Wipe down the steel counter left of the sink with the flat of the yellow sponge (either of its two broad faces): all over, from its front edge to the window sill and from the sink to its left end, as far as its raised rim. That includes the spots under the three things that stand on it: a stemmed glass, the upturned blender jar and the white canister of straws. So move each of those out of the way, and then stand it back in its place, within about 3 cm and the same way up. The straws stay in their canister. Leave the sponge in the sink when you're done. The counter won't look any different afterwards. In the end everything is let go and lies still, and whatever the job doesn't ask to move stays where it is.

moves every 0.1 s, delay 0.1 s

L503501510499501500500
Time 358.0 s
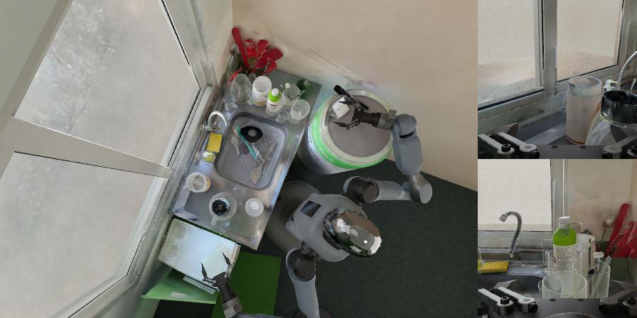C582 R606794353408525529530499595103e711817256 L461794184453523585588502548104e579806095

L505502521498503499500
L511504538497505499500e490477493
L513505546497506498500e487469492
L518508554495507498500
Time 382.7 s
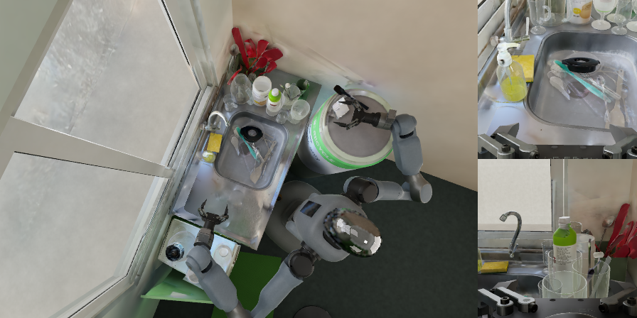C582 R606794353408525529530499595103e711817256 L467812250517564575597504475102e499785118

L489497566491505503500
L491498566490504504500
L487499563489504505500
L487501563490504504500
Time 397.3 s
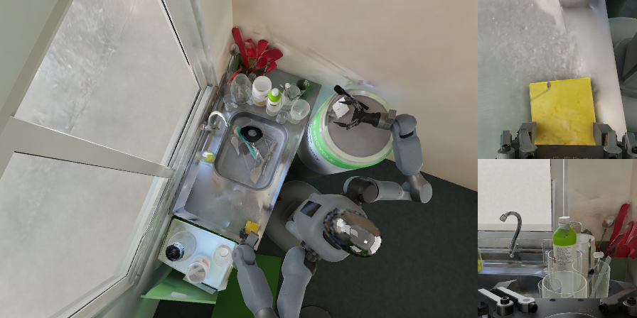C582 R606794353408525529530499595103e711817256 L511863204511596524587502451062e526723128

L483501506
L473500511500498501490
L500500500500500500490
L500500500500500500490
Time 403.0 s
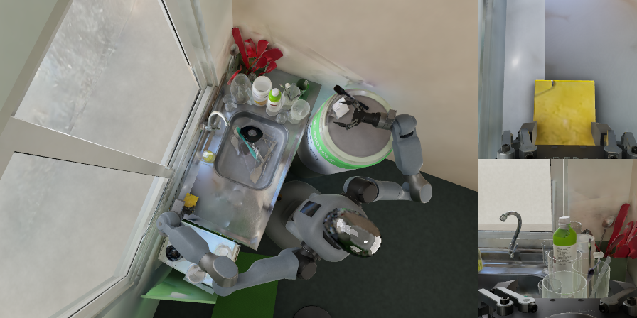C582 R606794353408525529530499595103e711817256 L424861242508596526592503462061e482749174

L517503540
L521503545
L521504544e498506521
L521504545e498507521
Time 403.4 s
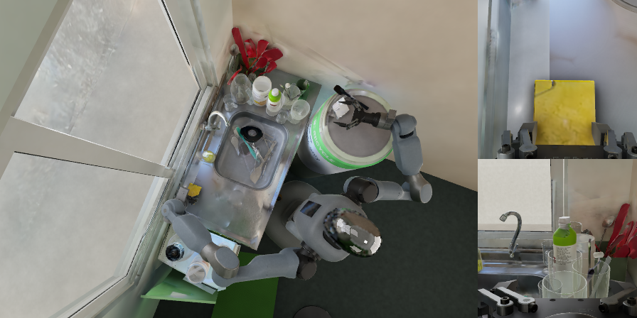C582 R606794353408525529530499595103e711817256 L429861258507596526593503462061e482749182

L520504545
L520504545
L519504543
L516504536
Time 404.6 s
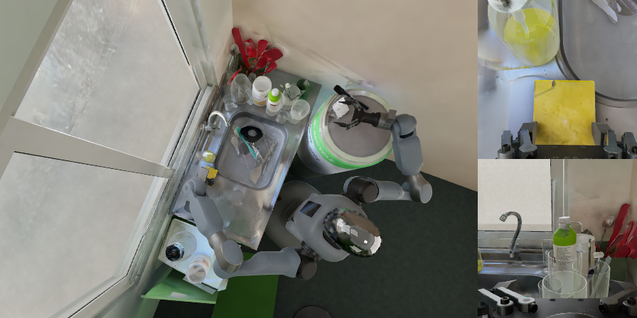C582 R606794353408525529530499595103e711817256 L453861279506596527593505463061e485745187

L544505480
L537504483e510483491
L531503486e511482497
L518503491
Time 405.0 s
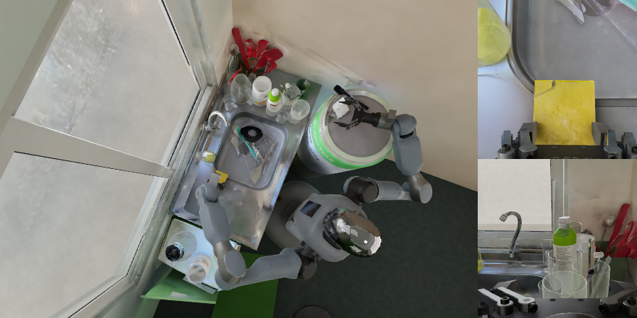C582 R606794353408525529530499595103e711817256 L467861273507596527593504463061e487739180

L509504495
L503503497
L502502498
L501502498
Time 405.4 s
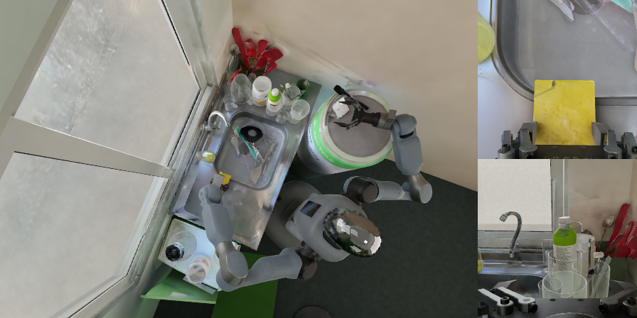C582 R606794353408525529530499595103e711817256 L470861272508596526592503462061e488737181

L501501498
L501501499
hold
L497489503
L493478507
L503477529
L517483548e514486539
L533492558e517488551
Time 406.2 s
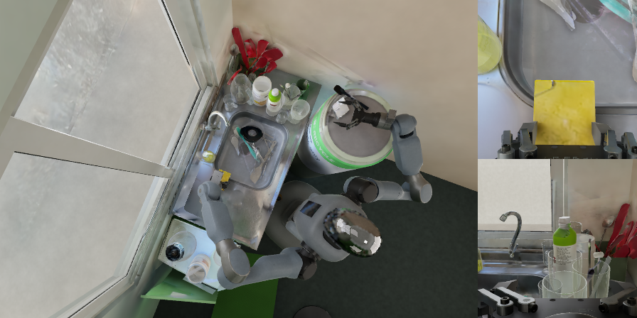C582 R606794353408525529530499595103e711817256 L472856278509596525593501463061e490735185

L533498556
L526517542
L517532530
L507546513e495522527
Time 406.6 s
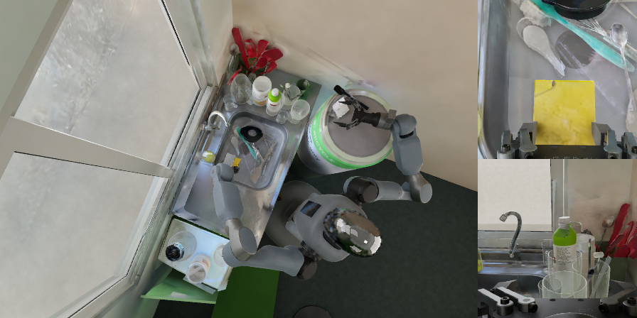C582 R606794353408525529530499595103e711817256 L484860296508596525593502462061e494735203

L503548508e493524522
L498548501
L498547501
L498536503
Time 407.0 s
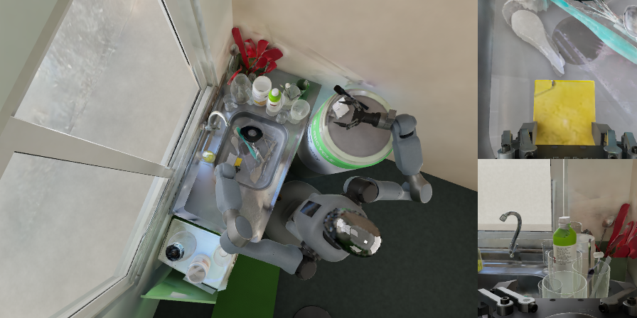C582 R606794353408525529530499595103e711817256 L486880298508596525592502462061e491745211

L498526503
L497510505501499501528
L497502504501499501528
L498498503501500501522
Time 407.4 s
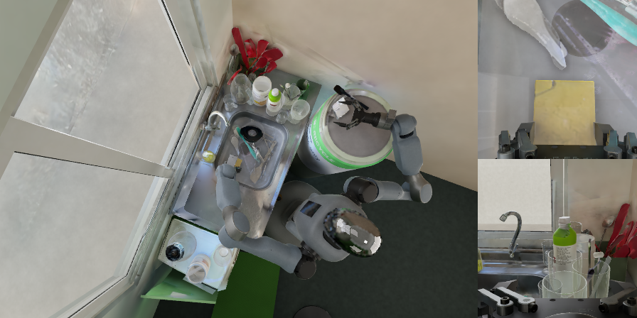C582 R606794353408525529530499595103e711817256 L486889298508596525593502463073e489752214

L499498503501500500507
L499498503
L498498503
L499498502
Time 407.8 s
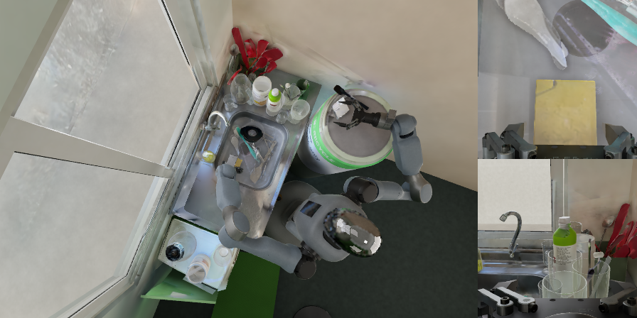C582 R606794353408525529530499595103e711817256 L486889299508596525593502463087e489752214

L499498502
L500499502
hold
hold
hold
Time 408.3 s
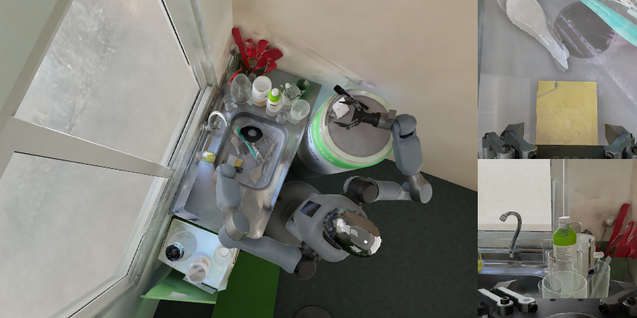C582 R606794353408525529530499595103e711817256 L485889299508596526593502463087e489751214

hold
L499487499
L499474498
L498455498
L500446496
L499438495
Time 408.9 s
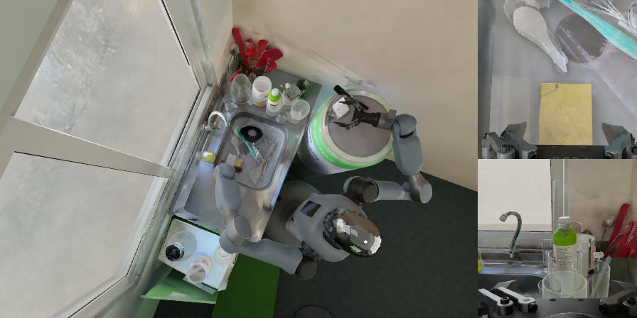C582 R606794353408525529530499595103e711817256 L485876298508596526593502463087e491744209

L499437492
L498444476503498500515
L498451462506495500515
L500469443508492499512e514470427
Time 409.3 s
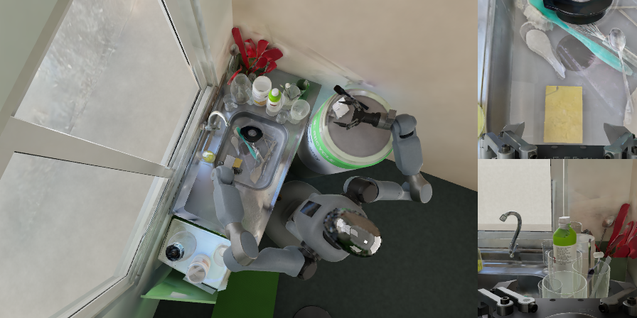C582 R606794353408525529530499595103e711817256 L483852293507595530594504465095e496730195

L502479437509492499500e518477421
L503485430509491499500
L504483433510491499500
L505483434510492499500
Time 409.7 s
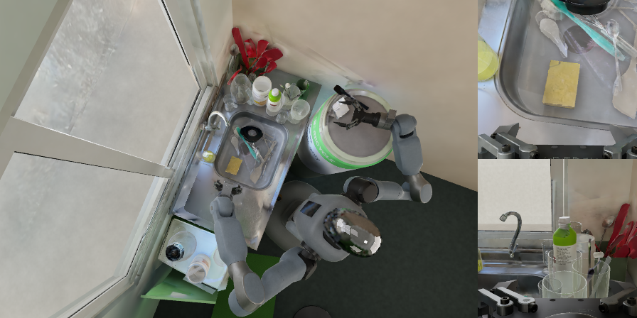C582 R606794353408525529530499595103e711817256 L481841268502590544597509478102e503724161

L504483436510492499500e539514412
L504483437509492498500e550515421
L503483437509493499500
L501483438510492499500
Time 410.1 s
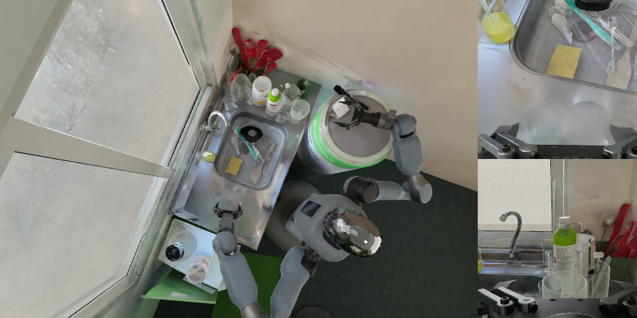C582 R606794353408525529530499595103e711817256 L480833241497583555599510491102e519729127

L500483437510491499500
L498485435510491499500
L498487434510491499500
L497490433510490499500
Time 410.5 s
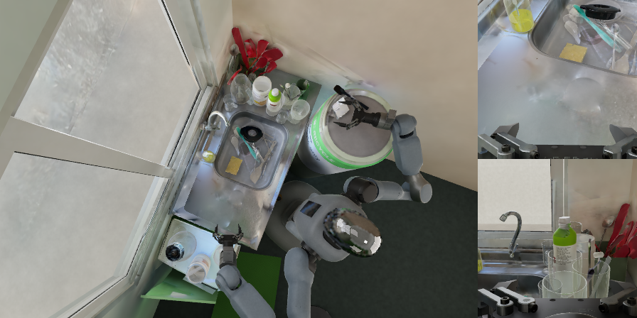C582 R606794353408525529530499595103e711817256 L480826216492574566600509502102e547731112

L494490433511489500500
L494493432511488500500
L494495431511488499500
L495498434511489499500
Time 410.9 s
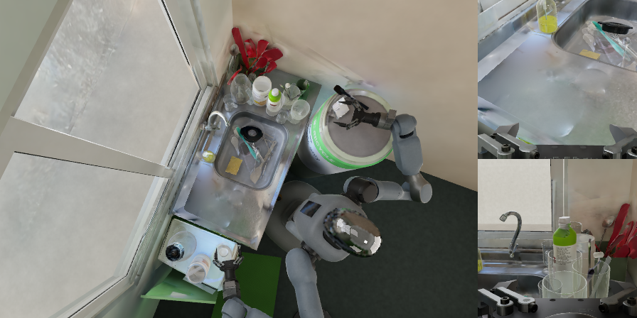C582 R606794353408525529530499595103e711817256 L478821189482563576598507517102e567733109

L494500436511489500500
L495501448509491500500
L495502459506493499500
L497501479503496500500
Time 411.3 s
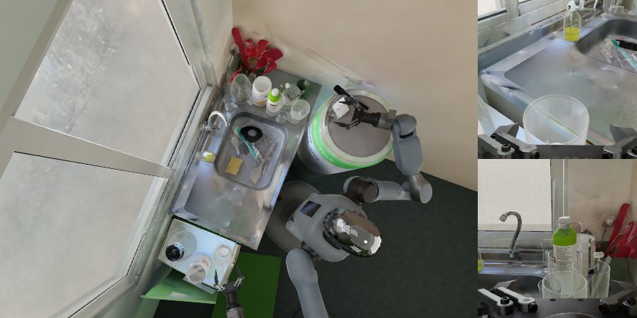C582 R606794353408525529530499595103e711817256 L476821167473552581595503530102e574738106

L499501492
Le498497502
Le497496502
hold
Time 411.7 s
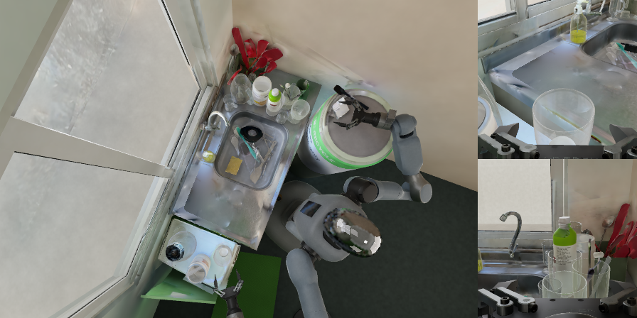C582 R606794353408525529530499595103e711817256 L476821163471551581595503532102e575739106

hold
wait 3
L498508508
L496515516500500499500
L496520524
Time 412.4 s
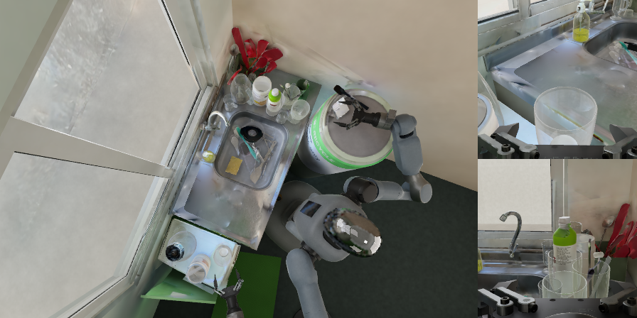C582 R606794353408525529530499595103e711817256 L475823164470551581594503533102e573738105

L495521526
L495520527
L495517526
L496513521
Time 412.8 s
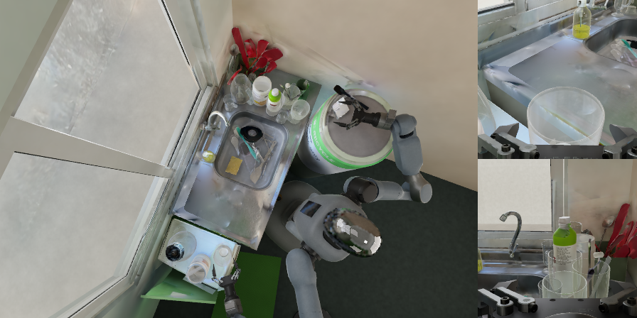C582 R606794353408525529530499595103e711817256 L472830174470551581594502533102e567740103

L497510518
L498505510500501500472
L500502505500501499472
L500500501500500500478e497496502
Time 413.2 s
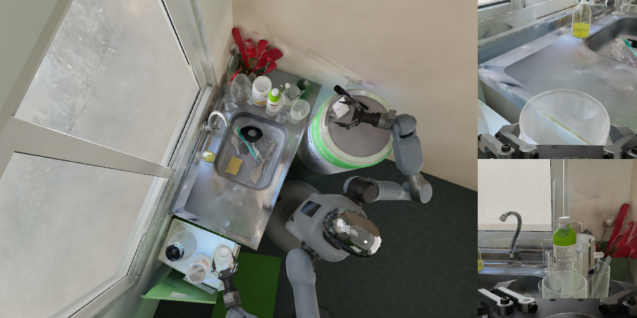C582 R606794353408525529530499595103e711817256 L471834179471551581595502533094e562742102

L500500501500500500484
L500500500500500500484
L501500500499501500484
hold
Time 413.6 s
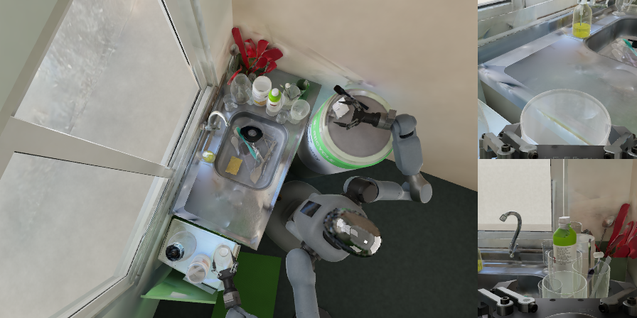C582 R606794353408525529530499595103e711817256 L471834179471551581594502533091e562741103

hold
hold
hold
L500487500
L500474500
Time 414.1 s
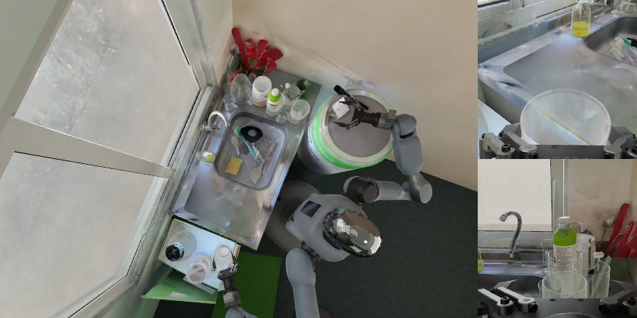C582 R606794353408525529530499595103e711817256 L471834179472552581595501532091e563740103

L497458501
L498454502
L507460515501505501490
L517470528501510501490
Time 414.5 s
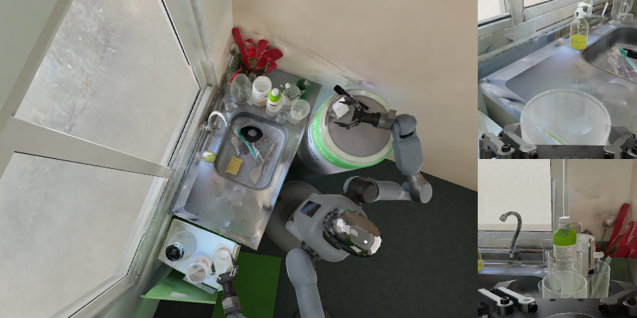C582 R606794353408525529530499595103e711817256 L472819180473552581595501531091e568736106

L529484545501515501490e495491506
L534493552500517501490e486492504
L539499557500519500490
L539499557501520500490
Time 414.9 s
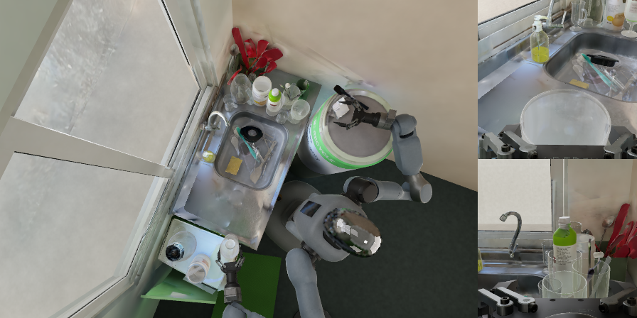C582 R606794353408525529530499595103e711817256 L484813197490552585599502511091e566734108

L539498556501520500490
L538498556501520500490
L538498556501520500490
L539498555501520500490e450509502
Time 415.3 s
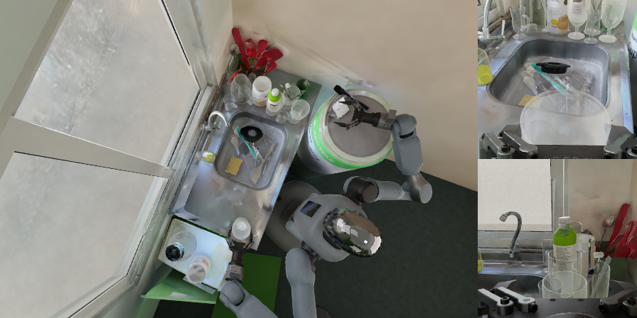C582 R606794353408525529530499595103e711817256 L500814219514552585599501483091e553736107

L538500553501518500490e446513505
L536502551500517500490
L525511533501512500490
L512519517501507500490
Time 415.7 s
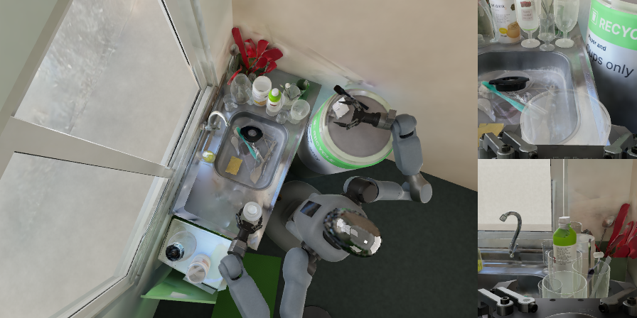C582 R606794353408525529530499595103e711817256 L514815239534552579592501460091e532743108

L504519506
L501511504
L499504502501500500514
L500501501501500500512
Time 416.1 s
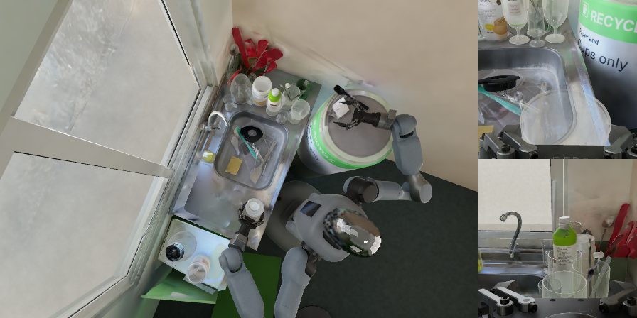C582 R606794353408525529530499595103e711817256 L517822242537552577590501456092e524748109

L499500501501499500511
hold
hold
hold
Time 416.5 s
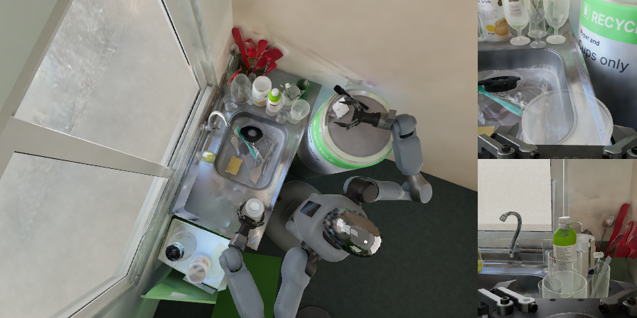C582 R606794353408525529530499595103e711817256 L516822242537551578590501457102e525747109

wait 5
L498487496
L496475492
L489465485
L486459481
L474468468500494502500
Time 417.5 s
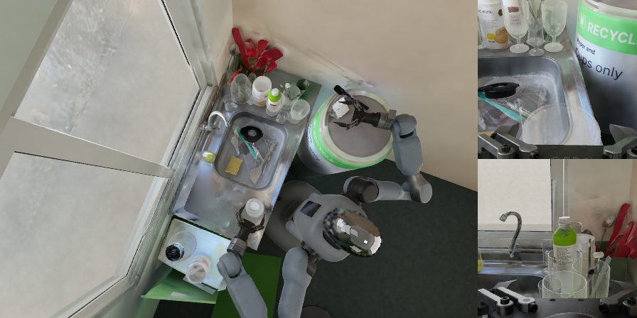C582 R606794353408525529530499595103e711817256 L515811237538551577590500456102e533743108

L465479457500488502500
L460489449500484500500
L459492446500484500500
L458494445500484500500
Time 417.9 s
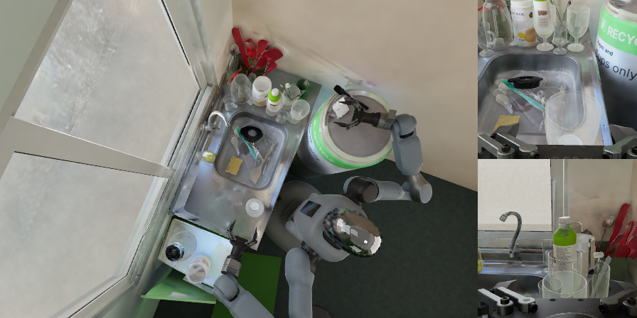C582 R606794353408525529530499595103e711817256 L502803220525551582596501471102e550737107

L457493444500484501500
L457495444500485501500e517494504
L457496443500485500500e510495503
L457501442499485500500
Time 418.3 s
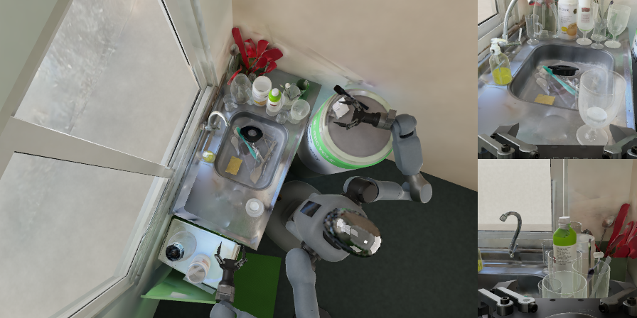C582 R606794353408525529530499595103e711817256 L485801198507551586600502491102e560735107

L457503442500485501500
L458506443500484500500
L458509443500484500500
L459515444500484500500
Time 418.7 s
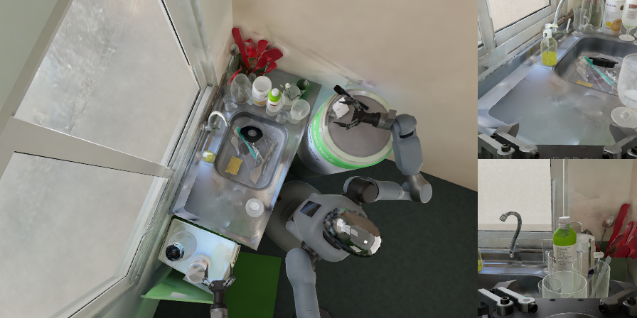C582 R606794353408525529530499595103e711817256 L468803175488551585599501513102e561736106

L460519444500483500500
L463523448499483500500
L465525451499484500500
L474522463500488500500
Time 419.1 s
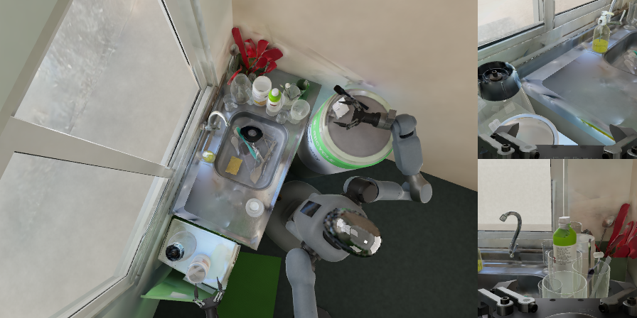C582 R606794353408525529530499595103e711817256 L452811154469551580593502536102e558739104

L480518472500491500500
L489509486500496500500
L496503495
hold
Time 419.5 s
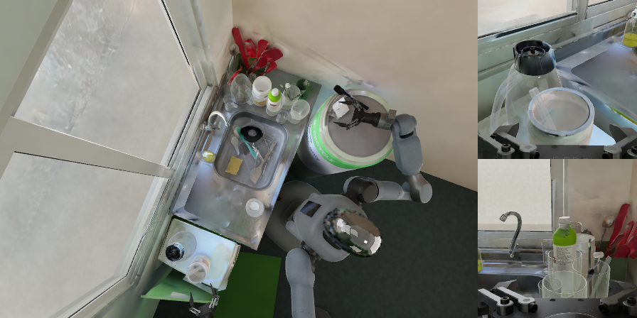C582 R606794353408525529530499595103e711817256 L446817144461551576589502545102e555742103

hold
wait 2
L496507507
L493513514500500501500
L492518521
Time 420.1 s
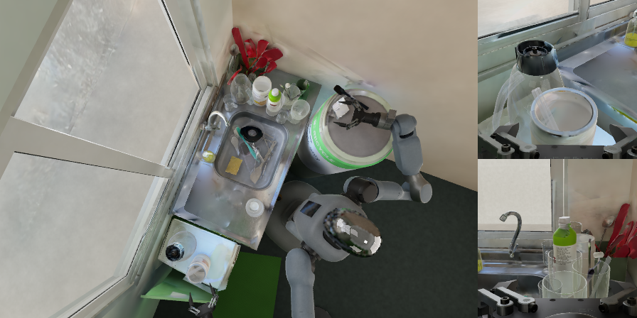C582 R606794353408525529530499595103e711817256 L444818145460551576589502545102e554742103

L492520523
L492518523
L492515522
L493511518
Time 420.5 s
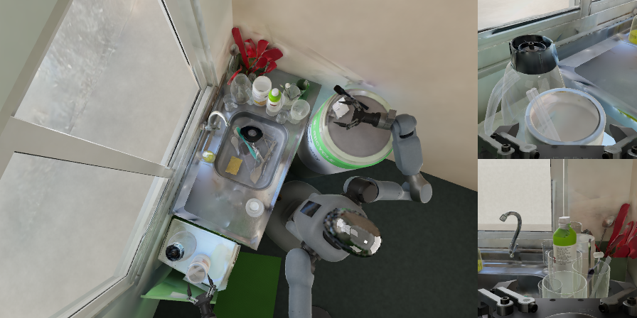C582 R606794353408525529530499595103e711817256 L440825153460551576589503545102e549744102

L495510516
L498506508500501500476
L500503504500501500476
L500500500500500500482
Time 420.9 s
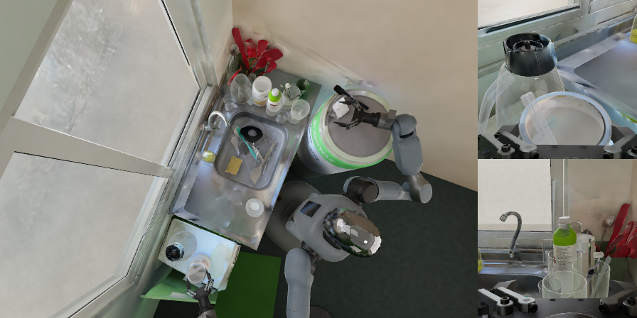C582 R606794353408525529530499595103e711817256 L438828158460551577589502545097e546746102

L500501500500500500483
L500501500500500500483
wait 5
L500487500
L500473500
L499457500
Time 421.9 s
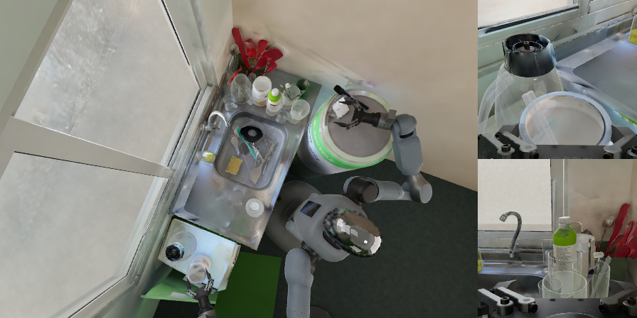C582 R606794353408525529530499595103e711817256 L439826158461551577589502545097e547745102

L500453501
L507461517500503501490
L513470532500506501490
L523485551500510500490e503486508
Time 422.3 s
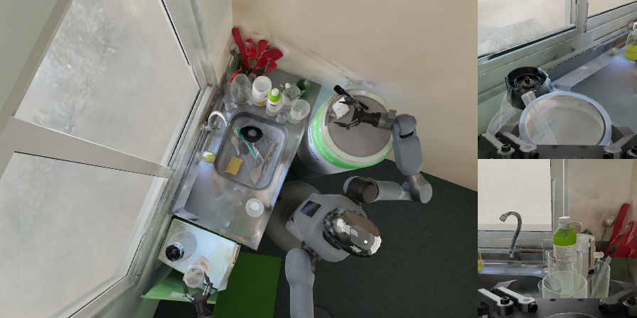C582 R606794353408525529530499595103e711817256 L440810162462551577590503543097e552740104

L527494559500512500490e498488508
L524499566500513499490
L518499568500514500490
L511499569500513500490
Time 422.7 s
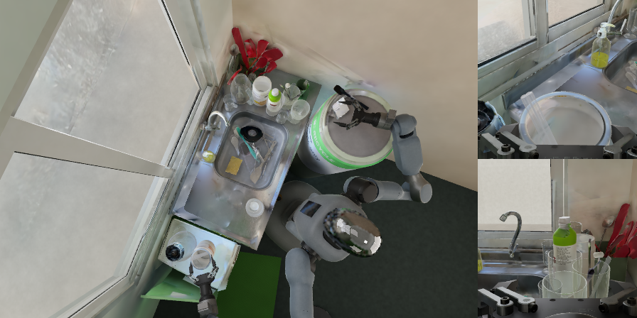C582 R606794353408525529530499595103e711817256 L448808185474551582596503528097e549737106

L506499567500512500490
L501498567500511500490
L497498567501511500490
L493498566501510500490
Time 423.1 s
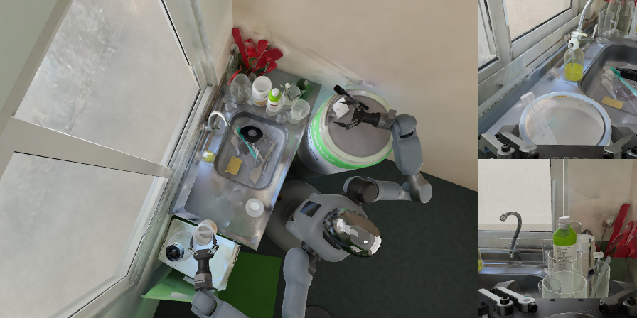C582 R606794353408525529530499595103e711817256 L450808213488551585599502512097e534743107

L490497564500509500490e447528513
L489496564500509501490e444537517
L489497560500509501490
L492497538501506500490
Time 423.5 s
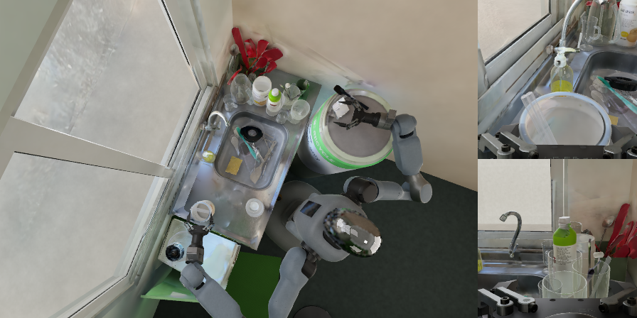C582 R606794353408525529530499595103e711817256 L447808239500552586600503499097e513754112

L490496536501506500490
L493498528501505500490
L493500540500507499490
L490503552500508499490
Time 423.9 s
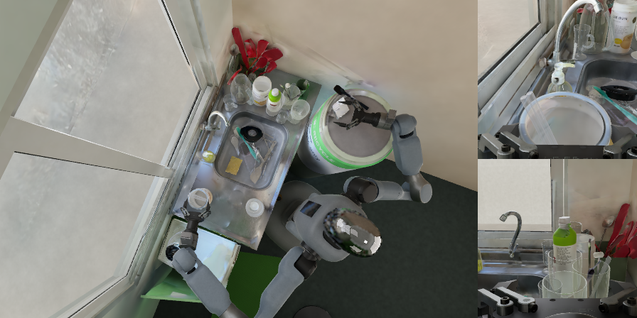C582 R606794353408525529530499595103e711817256 L444808253507550586600502490097e500757124

L488503561499509501490
L491517538499506500490
L494523520500504500490
L497522506e491511508
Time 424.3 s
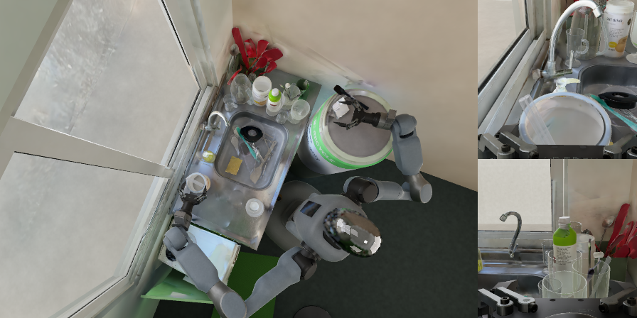C582 R606794353408525529530499595103e711817256 L441811271516551585598503480097e490748144

L500513504e495509501
L501503502500500500514
L501501501500500500507
L502500501500500500506
